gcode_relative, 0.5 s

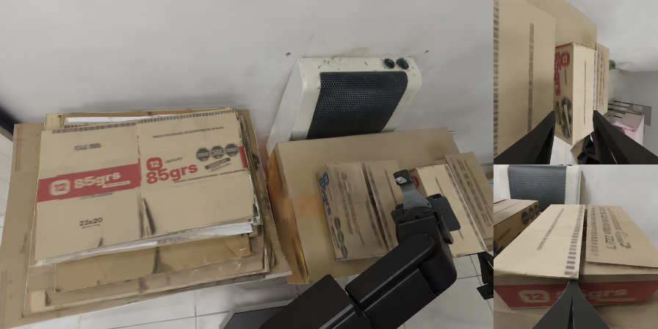R 302 -347 77, 96 14 -23, 15 -99 0, 0. L 417 -152 178, 42 -66 -62, 4 -67 75, 39. Camera 315 322 733, 38 -15 -92, -12 -99 11

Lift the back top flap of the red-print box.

T1 G91 G1 X-0.5 Y3.5 Z15.5 A0.0 B0.1 C0.0 S0.0
T2 G91 G1 X0.0 Y0.0 Z0.0 A0.0 B0.0 C0.0 S40.0
